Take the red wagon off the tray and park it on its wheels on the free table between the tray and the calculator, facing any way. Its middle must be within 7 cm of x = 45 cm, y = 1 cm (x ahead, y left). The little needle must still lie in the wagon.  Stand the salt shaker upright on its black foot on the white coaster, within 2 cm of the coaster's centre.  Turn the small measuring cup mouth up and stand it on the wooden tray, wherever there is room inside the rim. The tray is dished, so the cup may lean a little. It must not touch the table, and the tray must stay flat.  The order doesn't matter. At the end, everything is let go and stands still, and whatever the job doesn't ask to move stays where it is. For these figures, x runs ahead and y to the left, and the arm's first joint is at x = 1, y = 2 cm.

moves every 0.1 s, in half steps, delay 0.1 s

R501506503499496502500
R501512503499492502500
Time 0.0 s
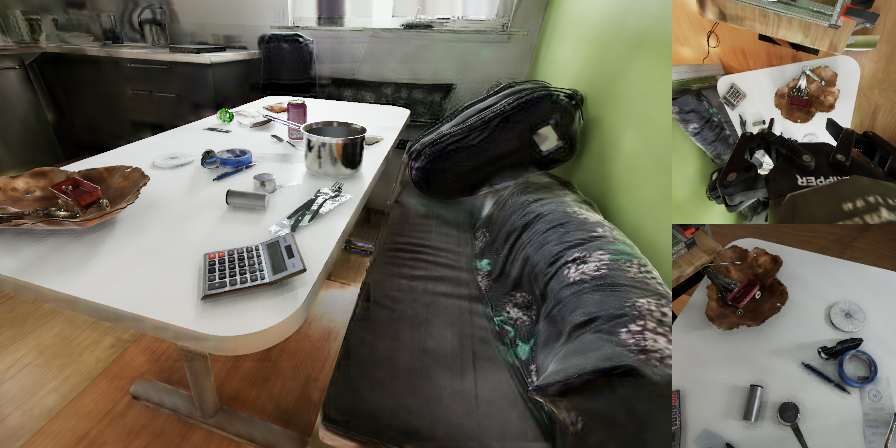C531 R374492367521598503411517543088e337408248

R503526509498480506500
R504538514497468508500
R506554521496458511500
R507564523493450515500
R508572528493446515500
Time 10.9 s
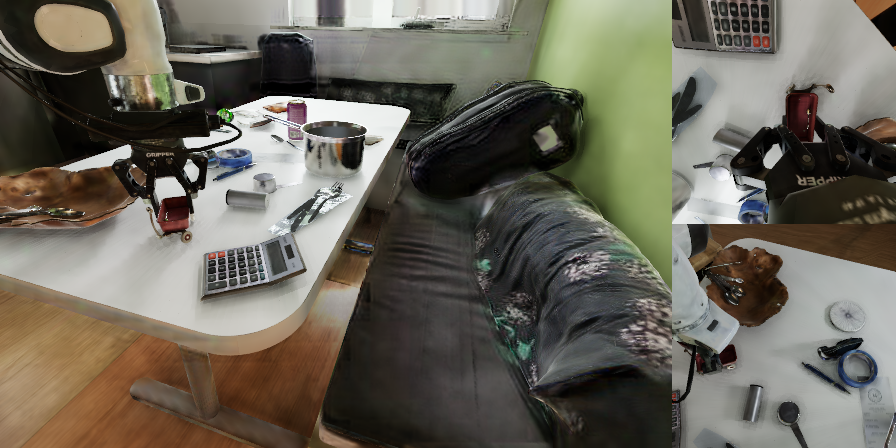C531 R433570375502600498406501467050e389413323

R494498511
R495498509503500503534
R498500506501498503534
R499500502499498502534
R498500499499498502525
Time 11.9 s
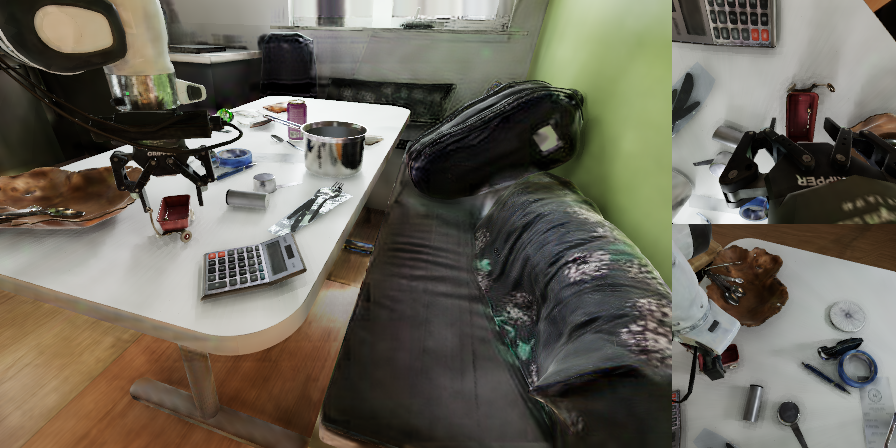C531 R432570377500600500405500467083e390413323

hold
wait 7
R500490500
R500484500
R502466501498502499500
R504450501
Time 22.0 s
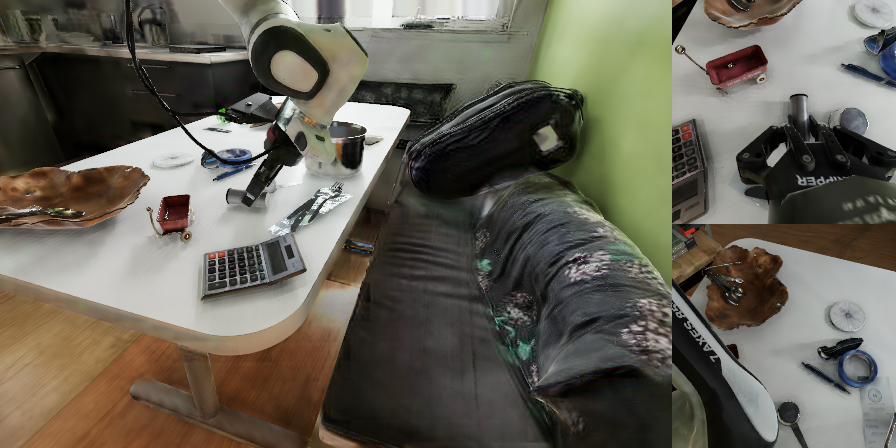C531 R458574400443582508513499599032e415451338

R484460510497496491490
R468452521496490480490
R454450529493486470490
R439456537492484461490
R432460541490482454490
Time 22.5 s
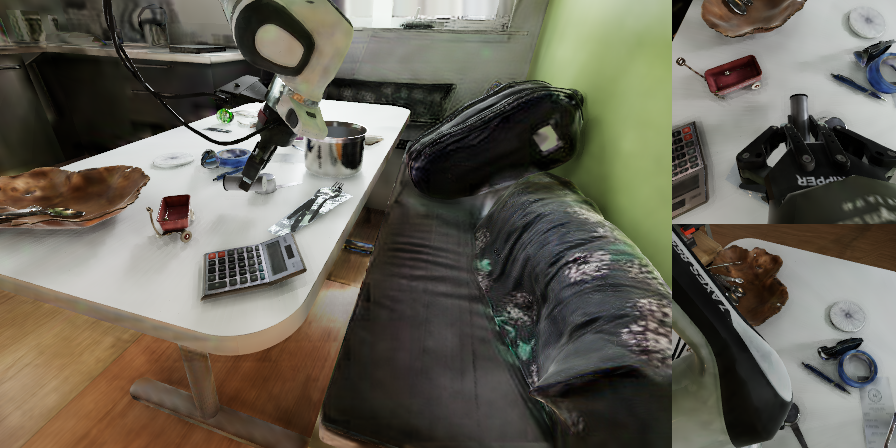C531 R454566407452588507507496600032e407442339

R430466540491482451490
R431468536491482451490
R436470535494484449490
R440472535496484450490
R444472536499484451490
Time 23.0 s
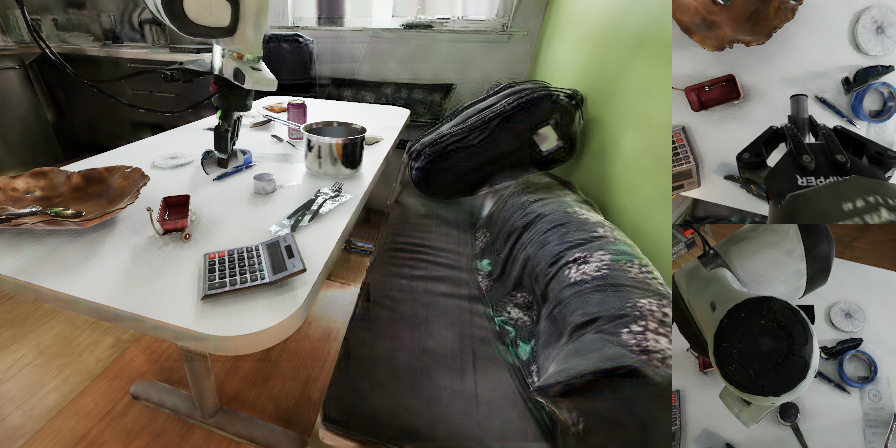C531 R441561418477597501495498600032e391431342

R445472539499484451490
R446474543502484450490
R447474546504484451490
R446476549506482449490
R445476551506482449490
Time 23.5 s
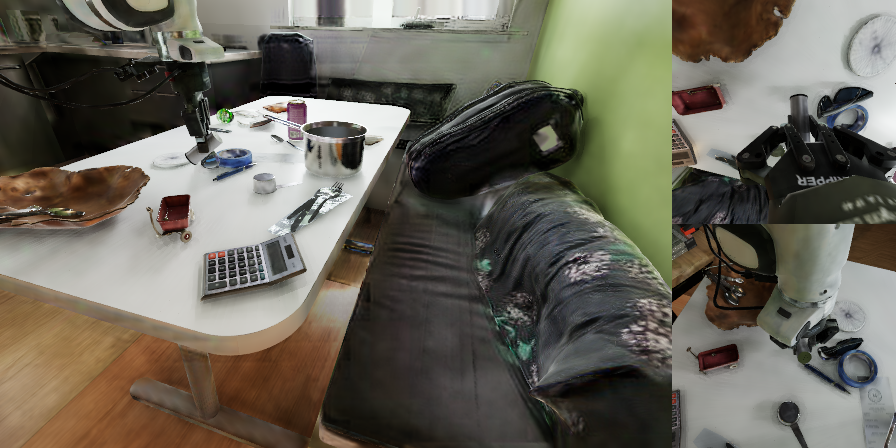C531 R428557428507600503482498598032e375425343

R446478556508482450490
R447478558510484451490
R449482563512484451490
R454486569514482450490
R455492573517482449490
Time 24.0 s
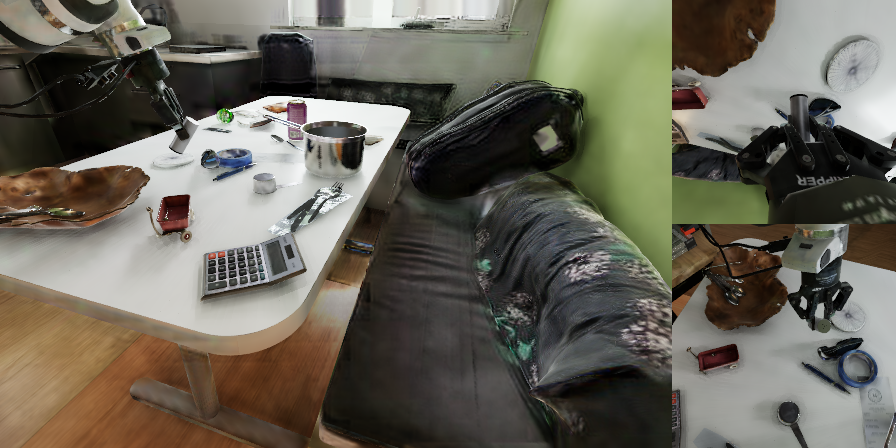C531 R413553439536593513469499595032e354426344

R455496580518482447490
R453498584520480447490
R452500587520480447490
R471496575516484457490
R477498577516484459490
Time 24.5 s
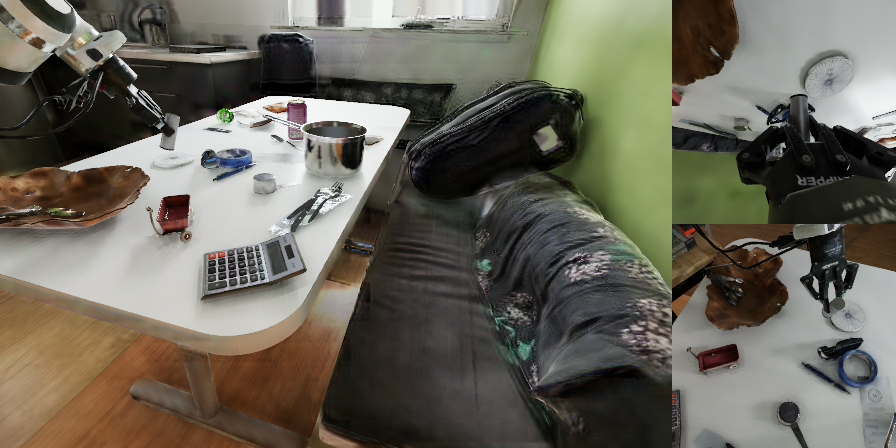C531 R402554447554581524460499592032e335435346

R481496576517484461490
R481496576516484463490
R484494568515486469490
R483494564513488473490
R484494560513488475490
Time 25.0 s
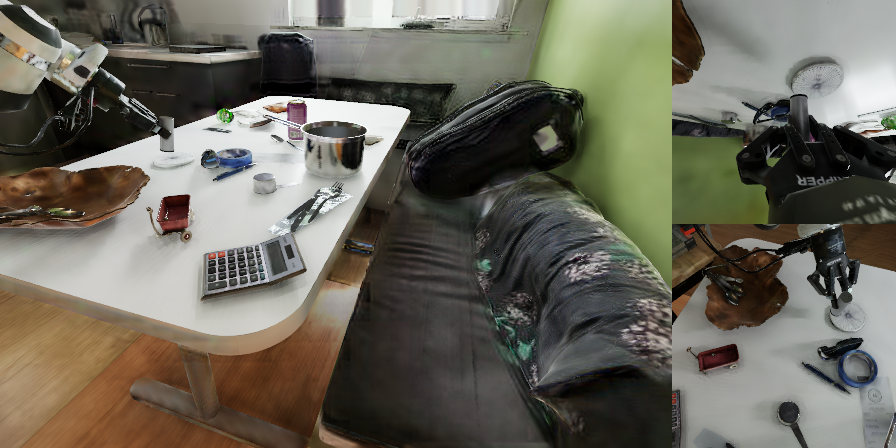C531 R398557453564570532455500589032e321448346

R485492558512490477490
R484492554511490478490
R482492553511490480490
R484490549510490482490
R484490547509490484490
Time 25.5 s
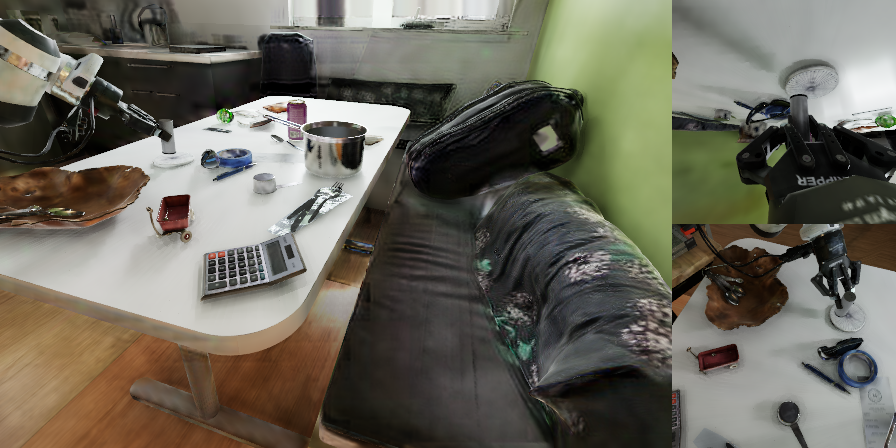C531 R396560456568564537452500588032e316456346

R483492545509490484490
R484492543507492485490
R485488539506492487490
R487486538506492489490
R488482536506494489490
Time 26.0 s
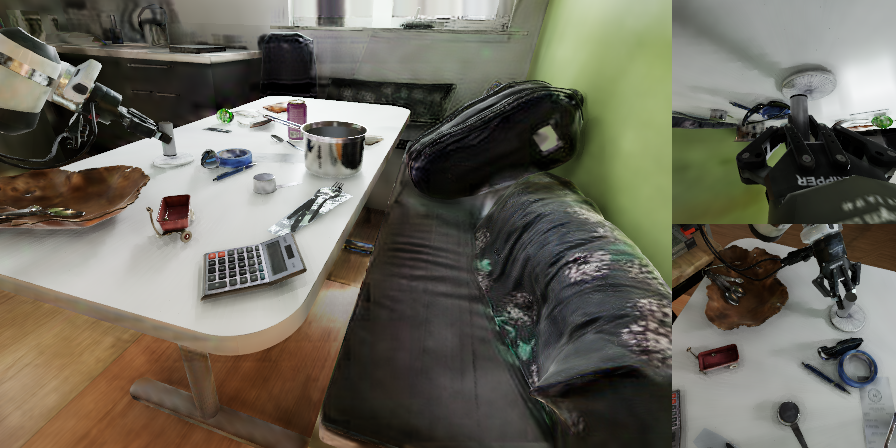C531 R395562458569562538451501587032e314460346

R488480536506494489490
R486480535505494491490
R488486530505494491490
R494492519502496494490
R499498508
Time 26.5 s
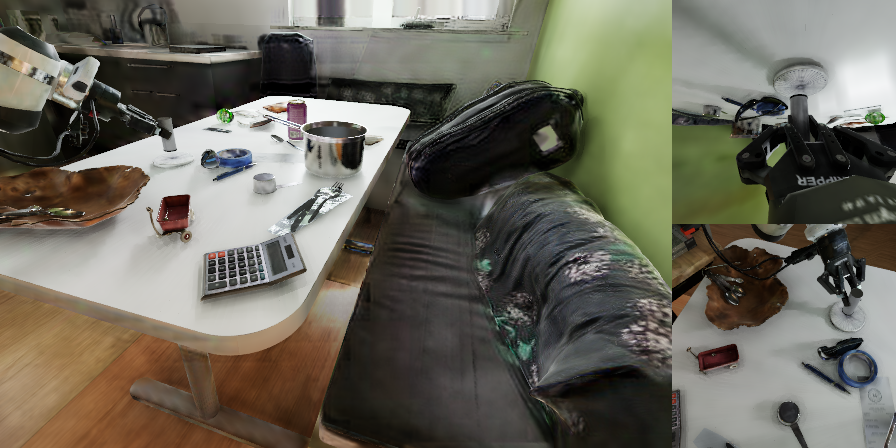C531 R394559462570558542449500586032e313462346

hold
R504498499
R503498497
hold
hold
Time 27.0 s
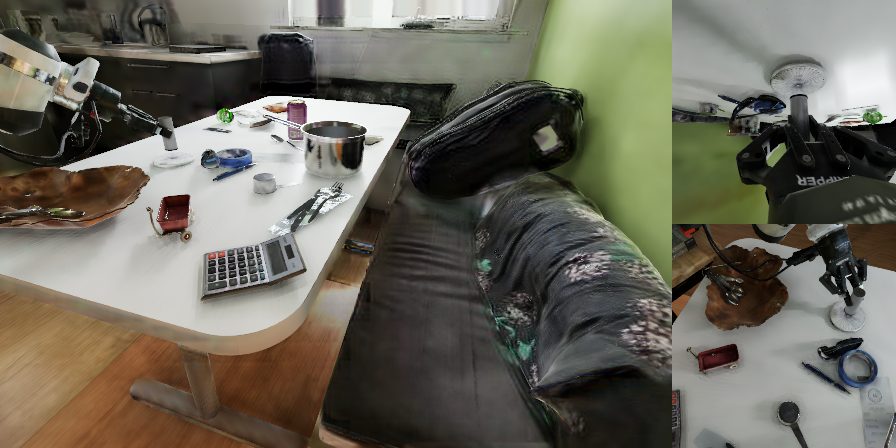C531 R394559463570557542448501585032e313464346

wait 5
R496504499
R496508499
R496514499
R496520499
R496524501
R496526501
R497524503
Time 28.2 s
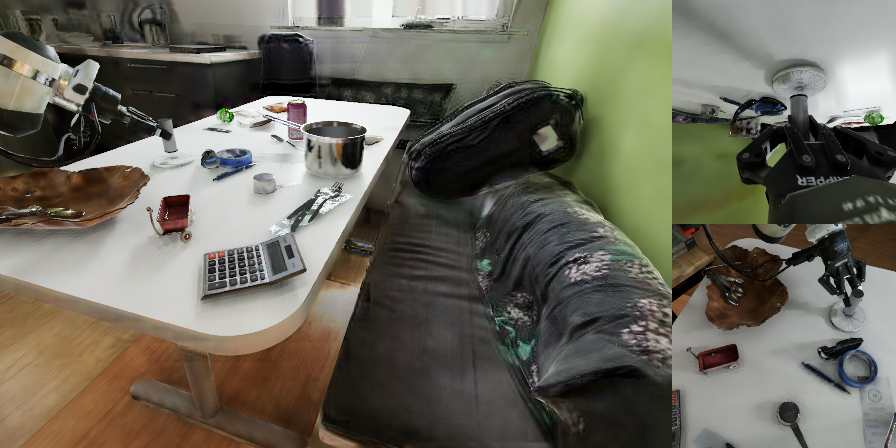C531 R394561462570558541449501586032e313464346

R499524504
R500522506
R502522507
R502520507
R502518507
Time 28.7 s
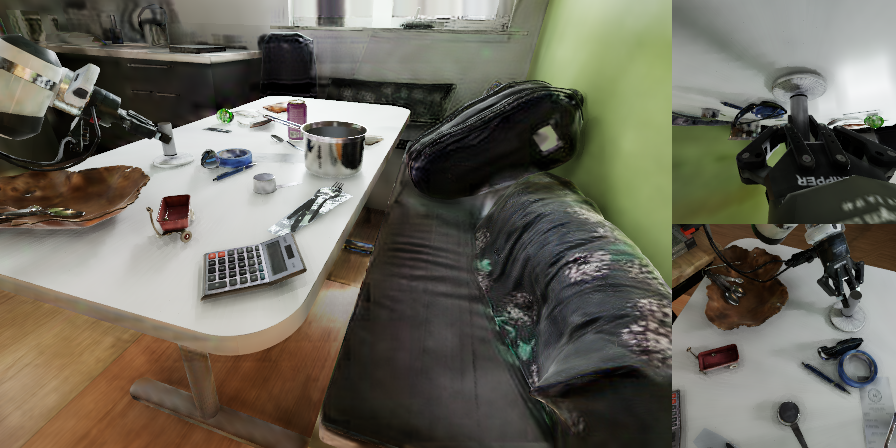C531 R393563461570559541449501586032e313465346

R502516507
R502514507
R503512505
R503508503
R501504503503500499540
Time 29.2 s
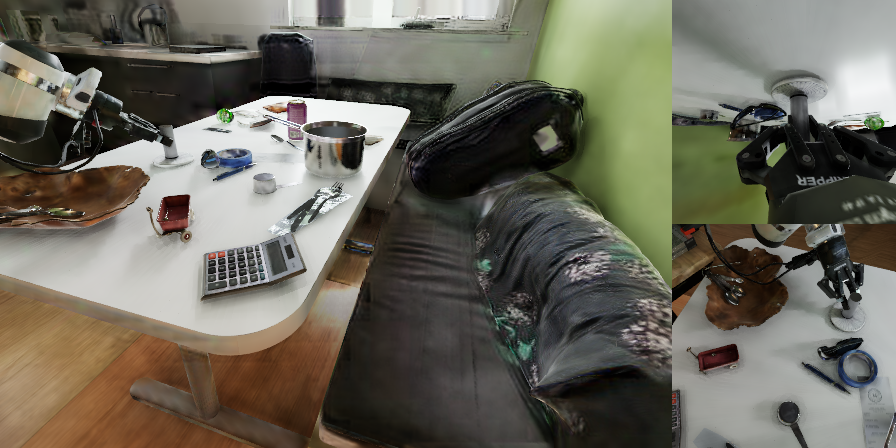C531 R393565462570558541449501586032e313466347

R499500502502500501540
R499498502502500501540
R500496500502500501532
R500496500502500501523
R501496498500500500514
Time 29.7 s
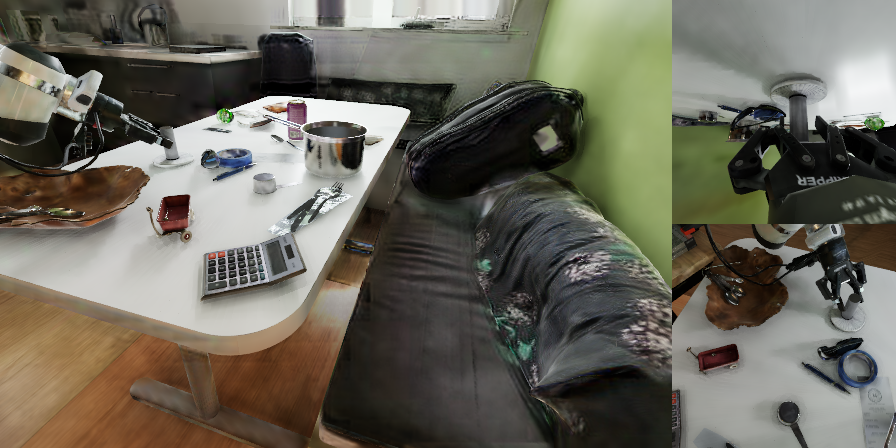C531 R393565462570558542449500586066e313467347

R501496498500500500506
hold
hold
hold
hold
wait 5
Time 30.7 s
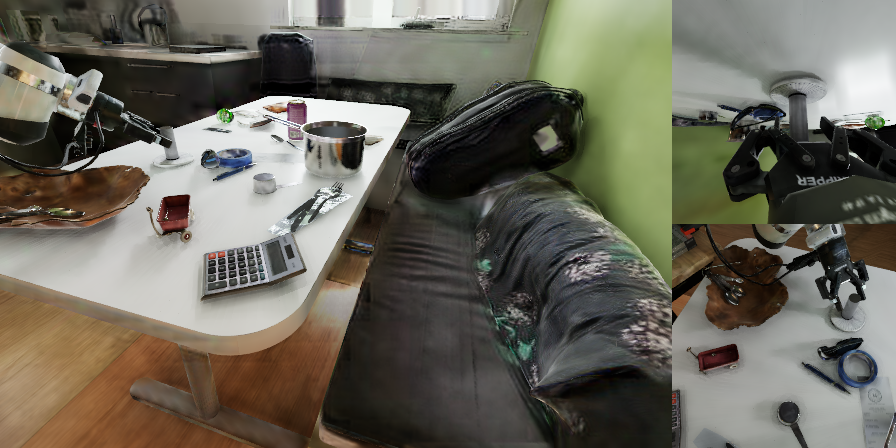C531 R394565463570558542449500586072e313467347

hold
hold
hold
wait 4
R494496498500500500506
R489492494500500500506
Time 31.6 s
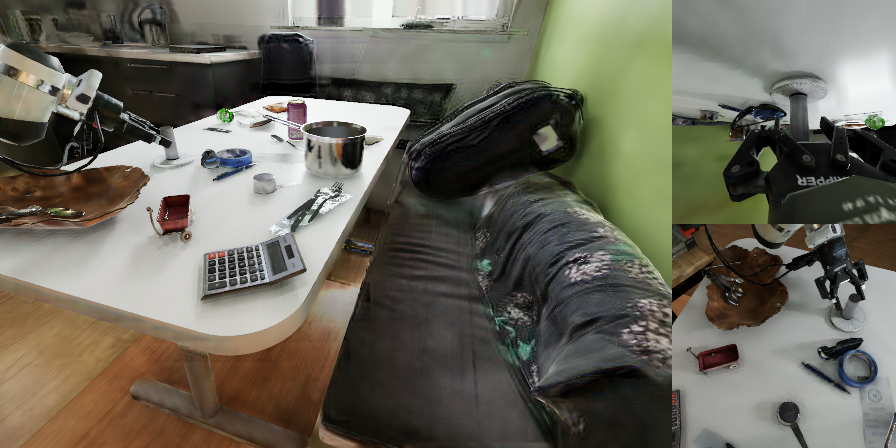C531 R394565462570558542449500586073e312467346

R475480485500500500510
R463470477500500500506
R450460467499502502508
R442452458
R458450450498512506500
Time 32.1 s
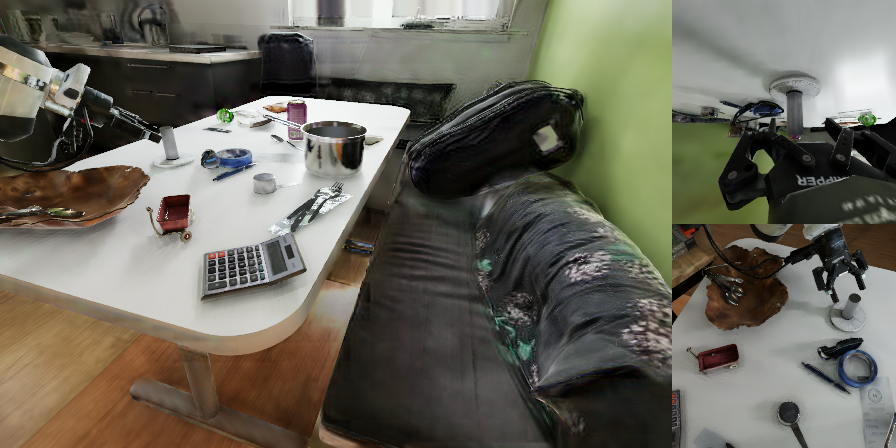C531 R388561461570556543447500585087e309465343

R478450446496518505500
R515458448496530507500
R544466451494536511500
R567476457494542513500
R580484461493546515500
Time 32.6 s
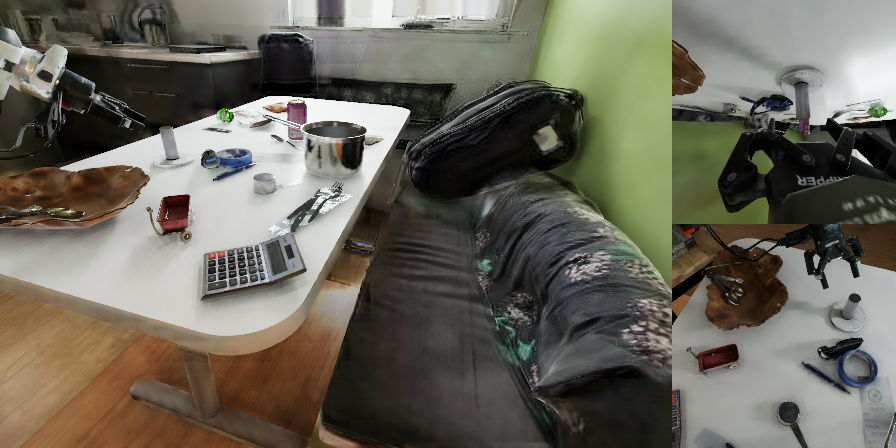C531 R389552452575558532461500592088e307456339

R585494465493548515500
R581500472494548517500
R577504477496548518500
R576504481497546516500
R575506483499546516500
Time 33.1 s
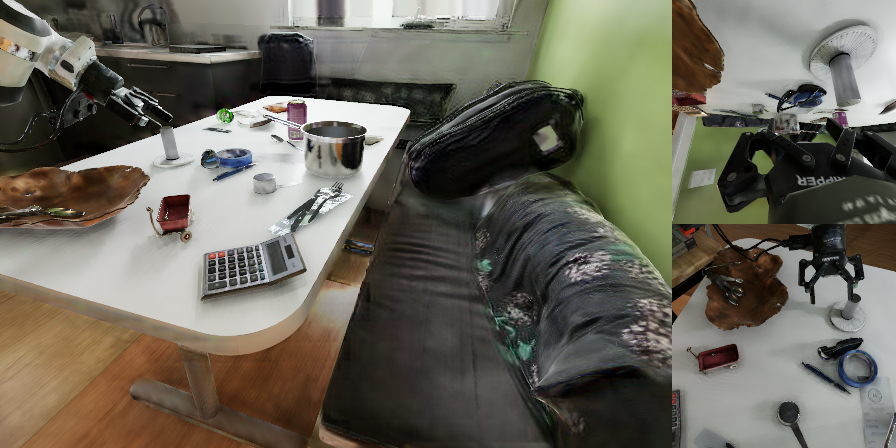C531 R407551444577563508489500599088e316452345

R575506483499548516500
R575508483499548516500
R575508485501548515500
R577508485501548515500
R577508485504550514500
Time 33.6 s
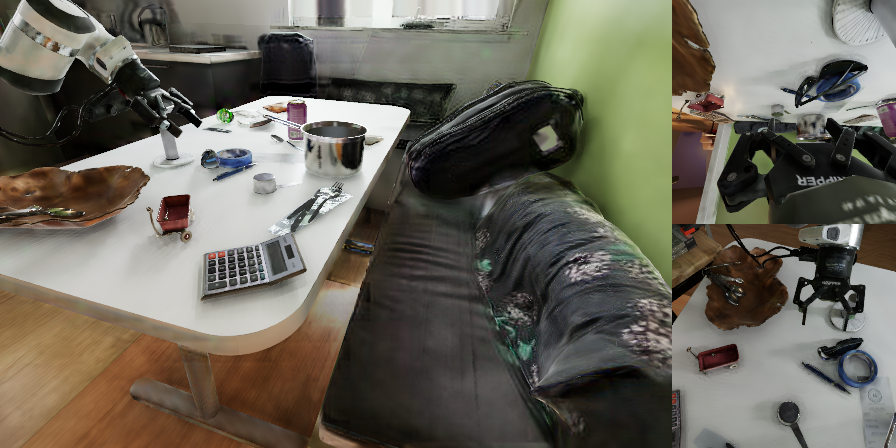C531 R424552438571569487518500598088e329453352

R578512488504550512500
R578514488505550510500
R580518489506550508500
R582522489506550508500
R558518498505538504500
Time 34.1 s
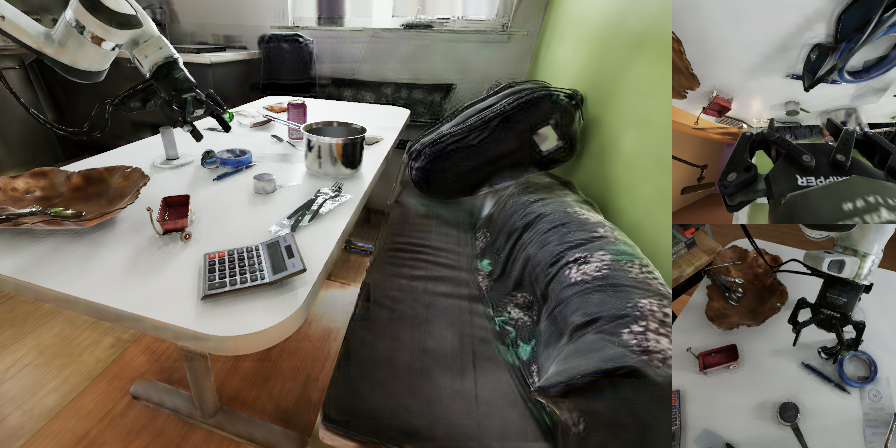C531 R439554431559575469546501589088e343455358

R552520502503534503500
R544520502504532501500
R540520501504532501500
R532514504504526501500
R530512506502524501500
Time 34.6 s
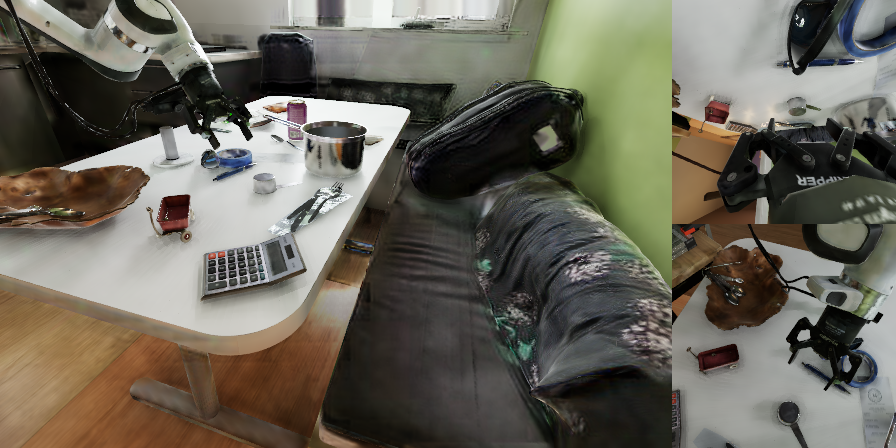C531 R448558429550577461560501580088e354460361

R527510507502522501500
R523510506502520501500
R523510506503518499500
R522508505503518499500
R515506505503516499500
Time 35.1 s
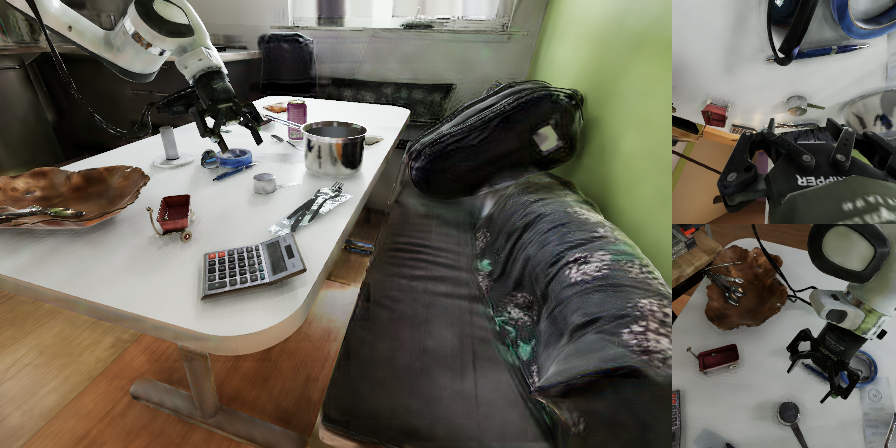C531 R452559428546578458566501575088e360463362

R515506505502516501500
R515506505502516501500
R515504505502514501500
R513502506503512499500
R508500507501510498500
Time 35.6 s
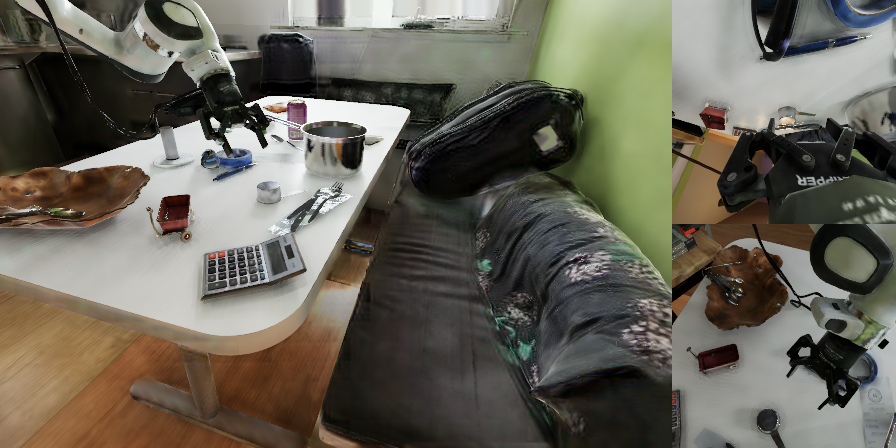C531 R455561427543579456570501572088e364466363

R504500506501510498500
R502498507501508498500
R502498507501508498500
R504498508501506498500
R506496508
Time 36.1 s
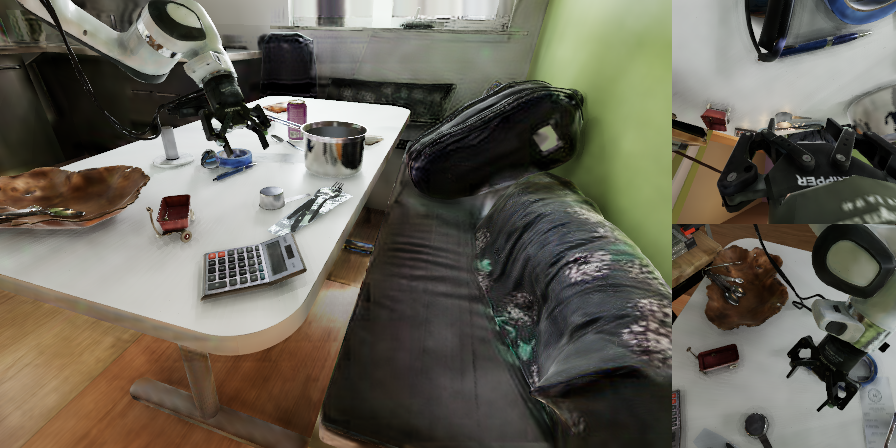C531 R455561427542579455572501569088e365467363

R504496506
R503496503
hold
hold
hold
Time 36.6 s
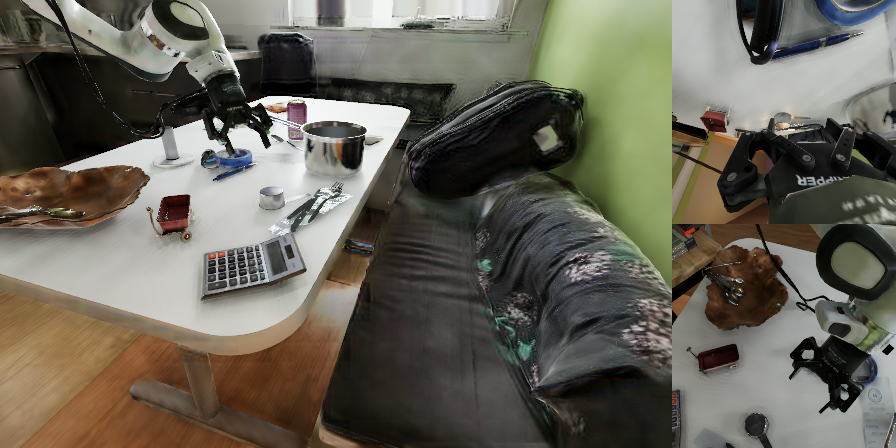C531 R455561429542579455573500568088e367468363

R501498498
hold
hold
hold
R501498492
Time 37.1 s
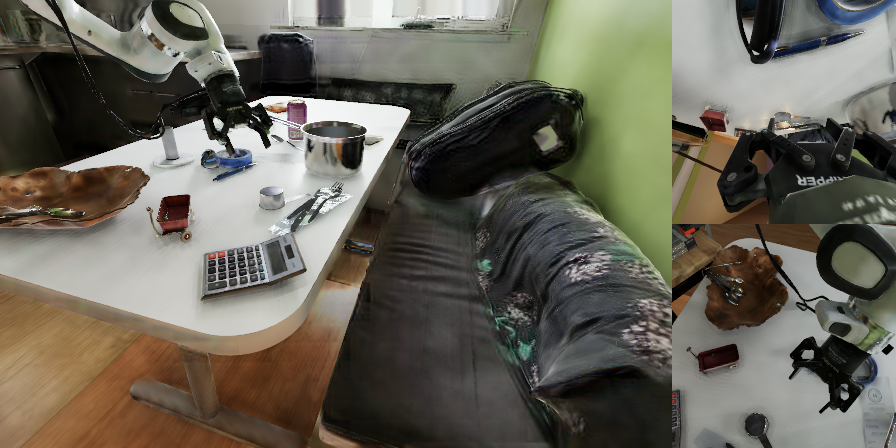C531 R456561428542579455573500569088e367468363

R503500484500498500500
R509500465500494500500
R516502446502490501500
R523500425501486503500
R522494408501482504500
R522496402501482504493
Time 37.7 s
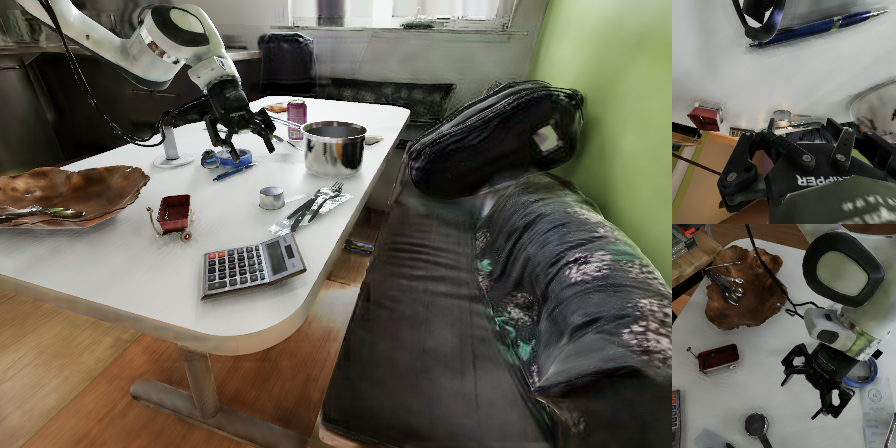C531 R460563423545578456570499571088e365465363

R519502399501484504493
R518516407503486505493
R521526416503488505500
R522532434503492505500
R521536448501494504500
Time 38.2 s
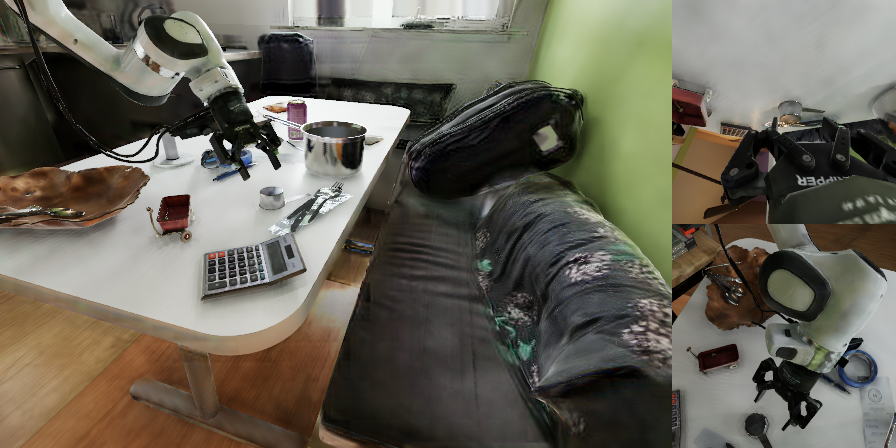C531 R466567409548578459565500576079e361459361

R516532463503494505500
R517530474503494505500
R517524480503494503500
R516520482503496503500
R513514485
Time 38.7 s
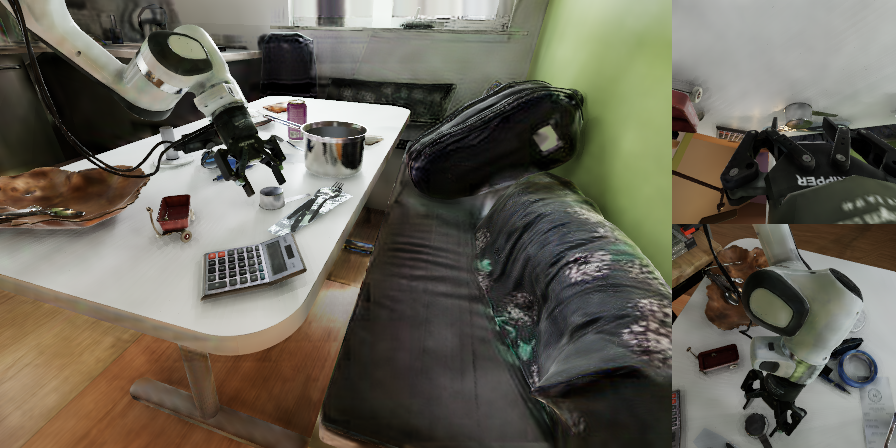C531 R469573403547578459565501576079e362459361

R510512489
R509508492
R506504494502494501500
R506504496
R506502496
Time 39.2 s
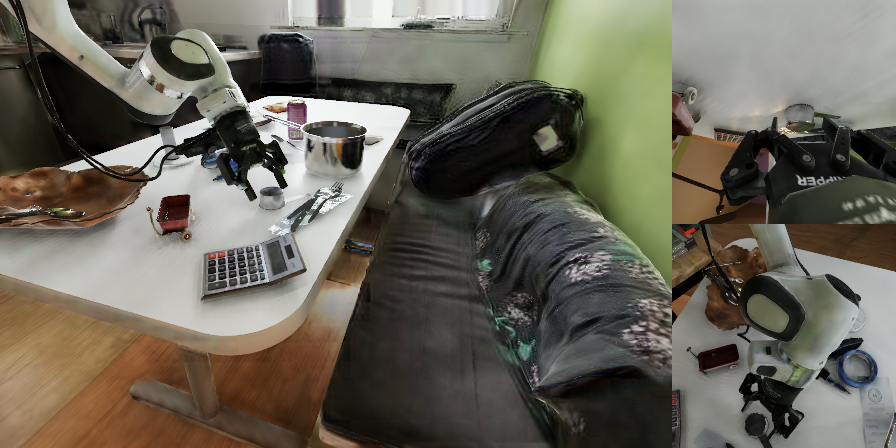C531 R470574403547578459565501576079e363460362

R506502494502496501460
R504500493501496503460
R502500494501498503460
R499498496501500503460
R499496497502500501460
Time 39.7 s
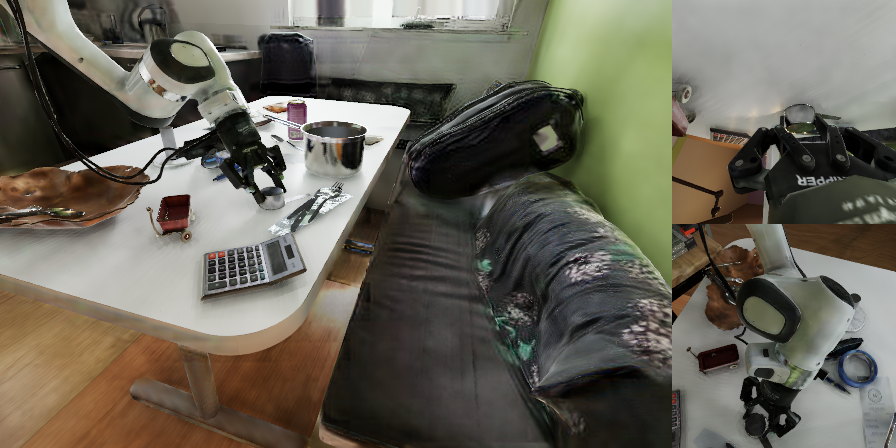C531 R471575402548578461563501578050e363460362

R498496499502500501460
R496496499502502501460
R496496501501502503460
R496496501
R496496501
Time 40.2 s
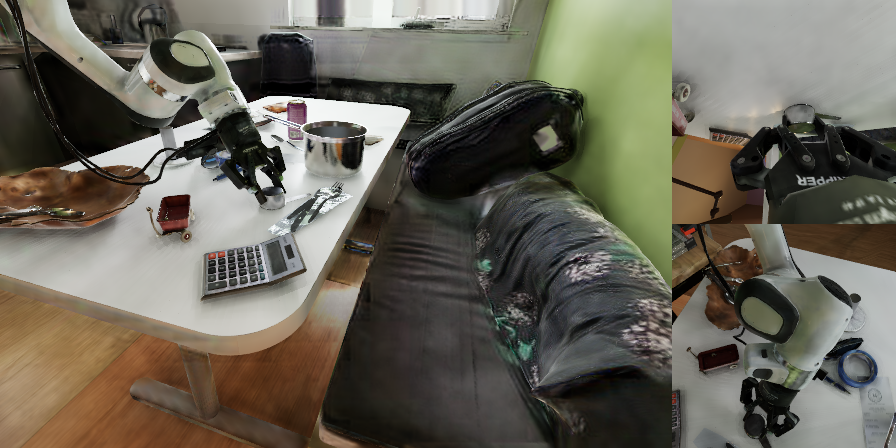C531 R471575402548579461563500578050e363460362

R496498499
hold
R498494499
R498488499
R496478501503500505490
R494468498507500511490
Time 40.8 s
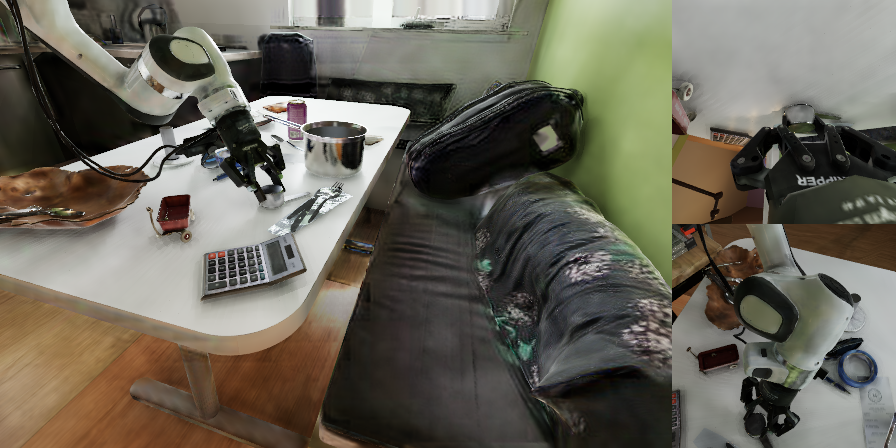C531 R471574402547579462563500578050e363458361

R492462499515500520490
R491460501523500527490
R488468504529500535490
R481476506533500540490
R476480509536500544490
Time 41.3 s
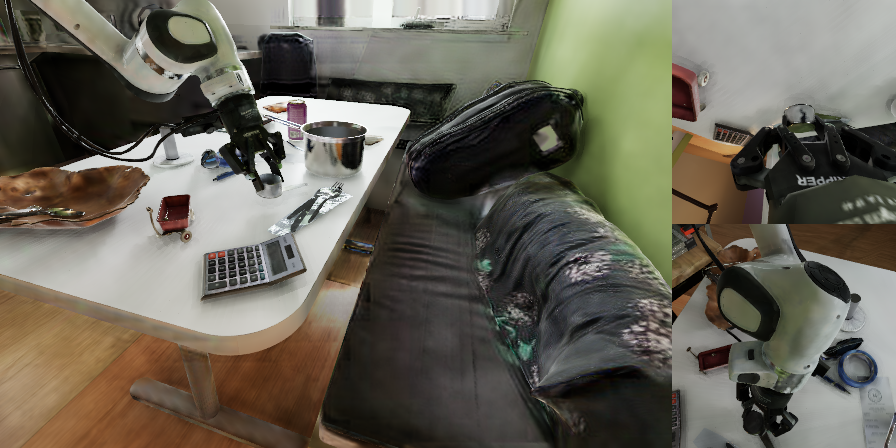C531 R469568403534590471563501578050e369447357

R473482510538500544490
R471482511538500544490
R471484511539500542490
R470486513537500542490
R471490511537500542490
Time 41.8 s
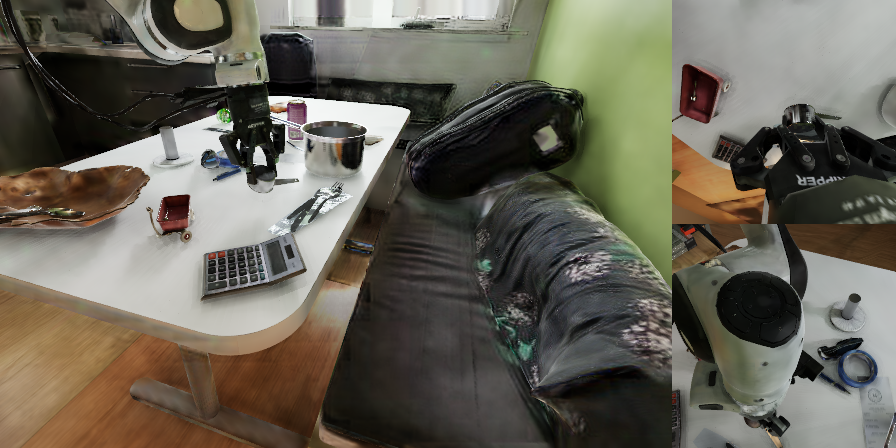C531 R465565404509599491563501578050e382435348

R471494511535500541490
R470496509534502543490
R468498508534502543490
R468500508534500543490
R470502507532500542490
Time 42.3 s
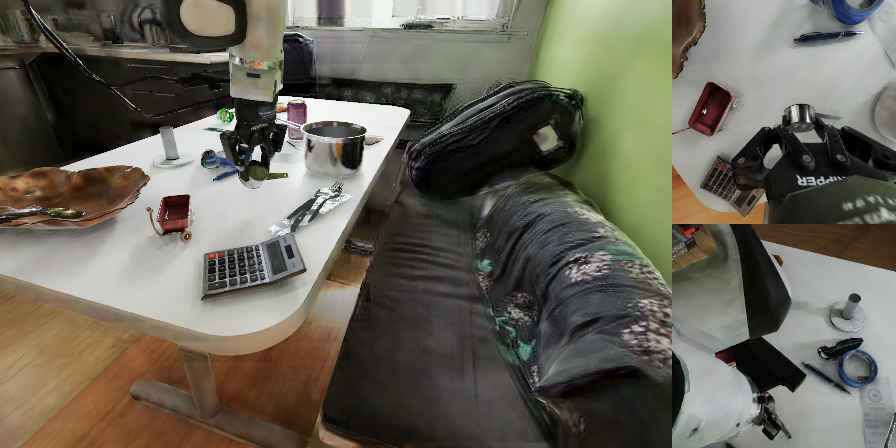C531 R460564406481597517563499578050e395430339

R472504508532500544490
R475508511532500544490
R480510515534502545490
R486518516534502545490
R491526516534502545490
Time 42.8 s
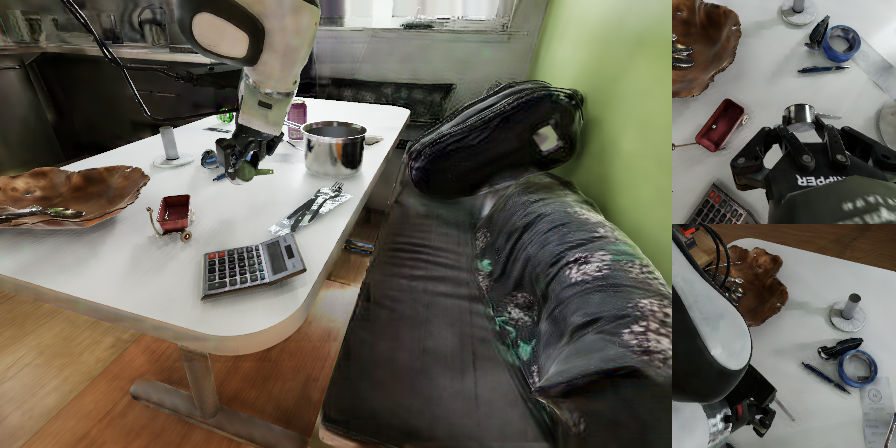C531 R454563407458584535563499578050e405431333

R497534516530502544490
R499540516530502542490
R503544516524500535490
R506544515518500527490
R508540513512500521490
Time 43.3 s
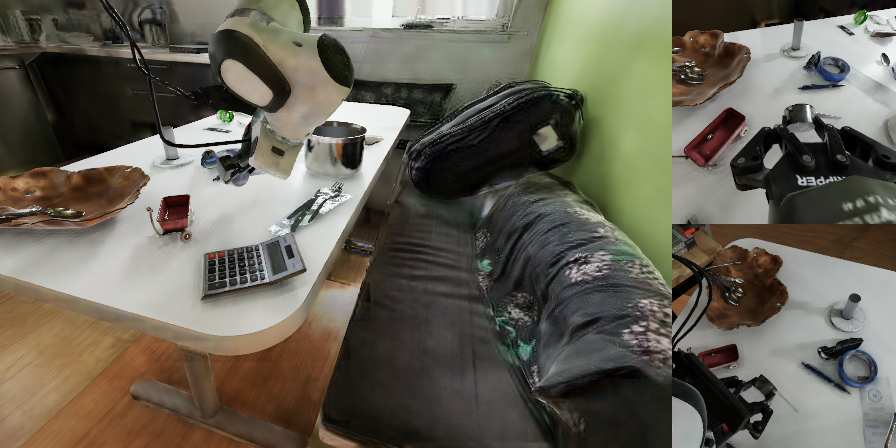C531 R451566407440562550563498578050e416440329

R508536513507502517490
R507534511504502512490
R508530509501502511490
R509528505499502508490
R509526505499502508490
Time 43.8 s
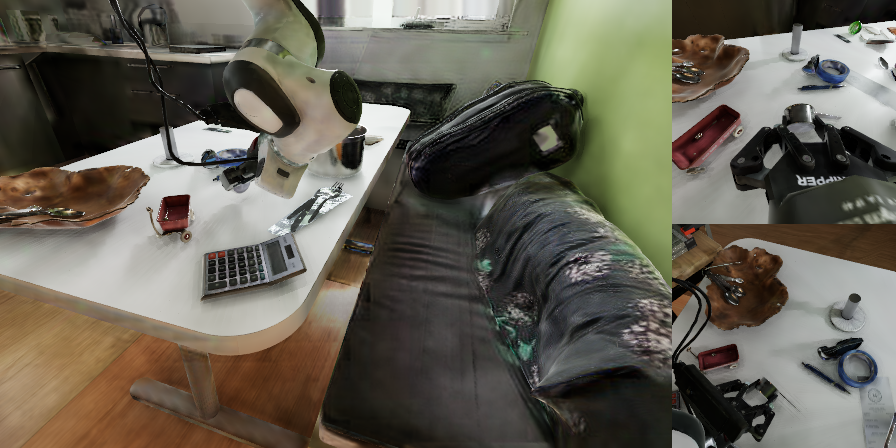C531 R450569409437558553563498578050e420445329

R508524503499502508490
R508522501497502508490
R508520501497502508490
R508518501497502508490
R508518501497502508539
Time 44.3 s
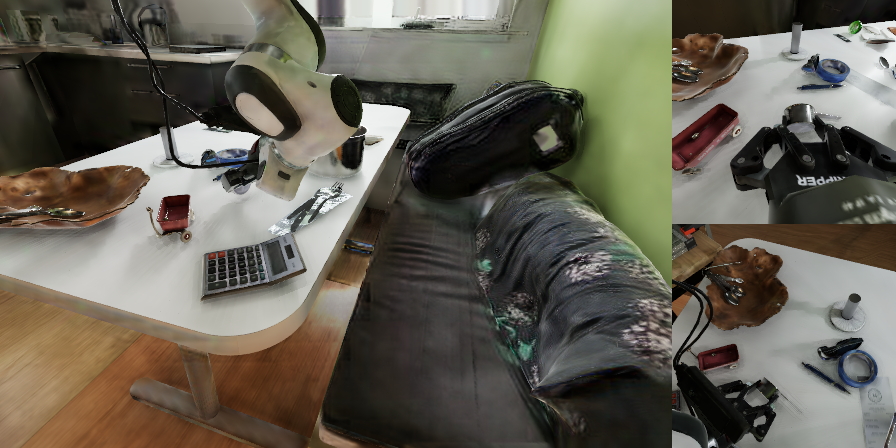C531 R451570409437557553563498578050e421446329

R507518498497502508539
R507518498498502506539
R506514500498502506530
R504508501497500503521
R501502503497500501513
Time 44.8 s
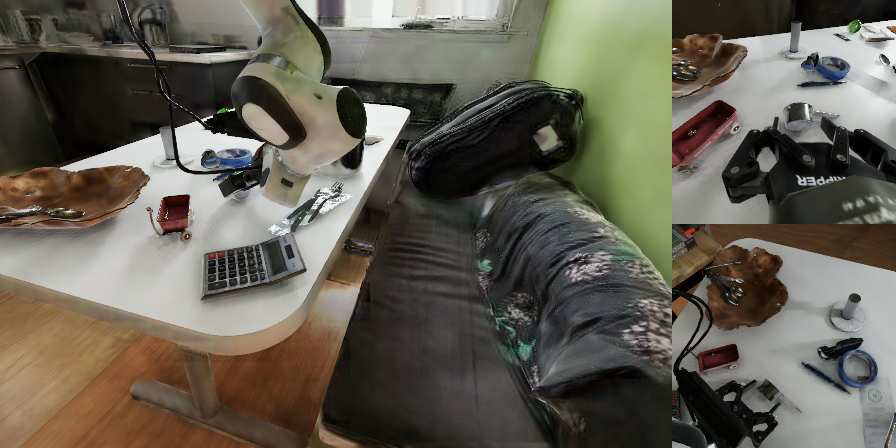C531 R451572409436555553564499577079e422449329

hold
R496496499
R497498497
R497498495
R498498493
R498498493
R497498495
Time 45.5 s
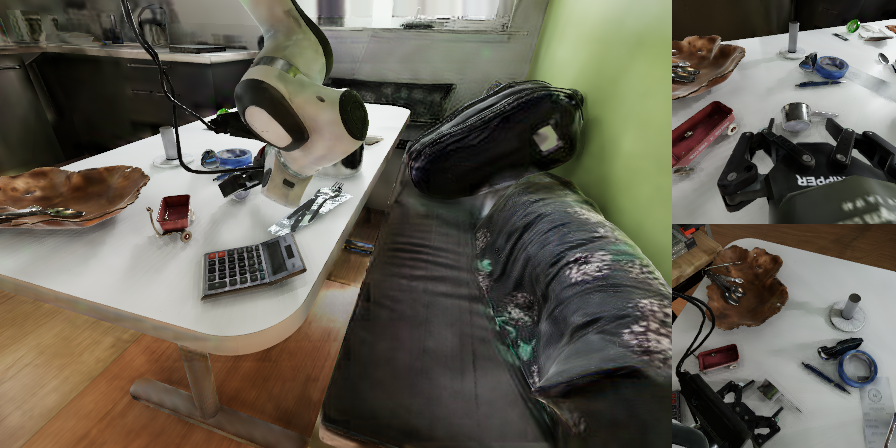C531 R452572410436555553564500577088e422450329

R497498495
R497498497
R497498497
R497498497
R497498497
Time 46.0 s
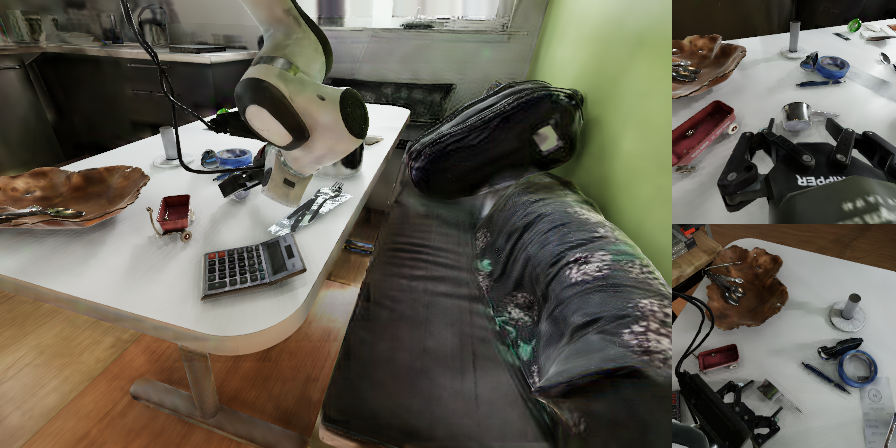C531 R452572409436556553563500577088e422450329

R497500497
R497500497
R497502497
hold
hold
hold
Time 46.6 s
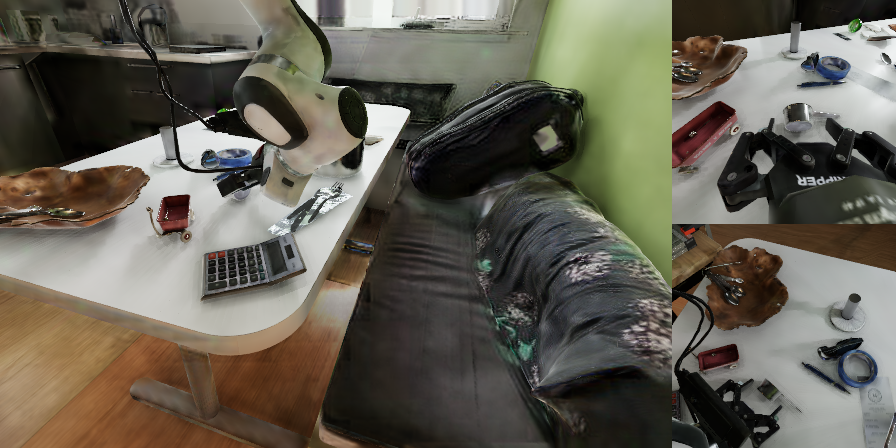C531 R451572409435555552563501577088e422449329

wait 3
R505498497
R508494494499500497500
R513488492495502490500
R514484490490504484500
R507480492481506475500
R500478494475508467500
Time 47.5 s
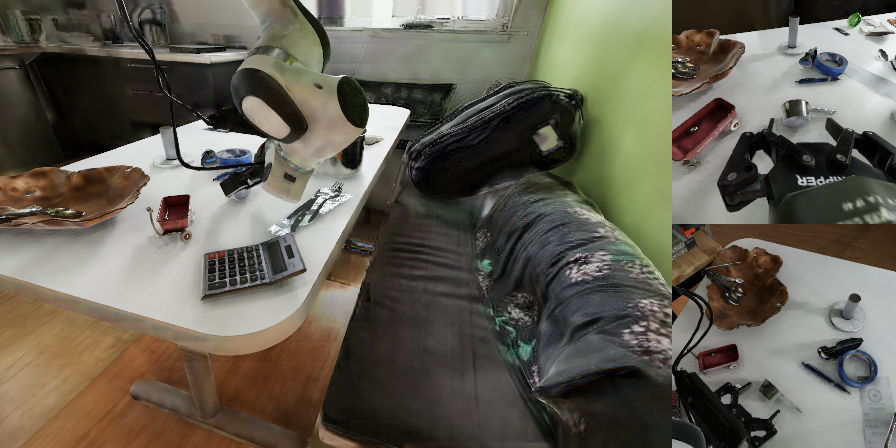C531 R455571408441562552565499576088e419445330

R493476496471508461500
R485476495470508458500
R483478494468510458500
R482482490468510458500
R482484490468510458500
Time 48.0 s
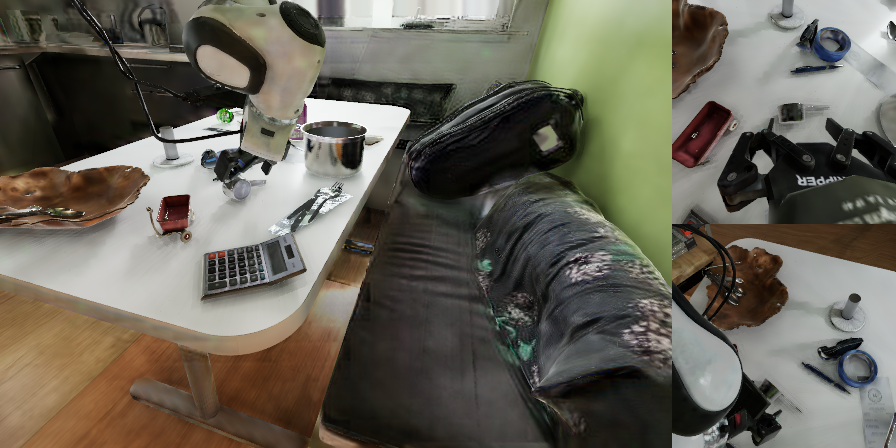C531 R455568409462583542568495573088e407434333

R485486489468510458500
R486490491468510458500
R486492491468508458500
R487494494466508457500
R489496496466508457500
